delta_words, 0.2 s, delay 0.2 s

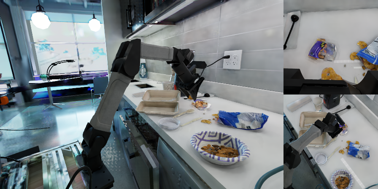R 249 199 717, 61 76 22, 30 4 -95, 51. Camera 283, -1 23 97, 100 4 0

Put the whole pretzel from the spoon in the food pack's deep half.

R left 51 up 29 away 56 tipaway 3 ccw 14 tipright 4 close 2
